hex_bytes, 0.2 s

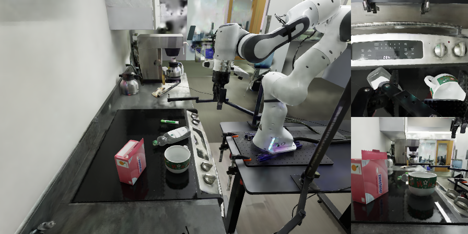R 198 396 794, -2 100 -4, 1 -4 -100, 85. Camera 670, 0 50 87, 100 0 0

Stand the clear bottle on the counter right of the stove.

6937DA87E84688575500D
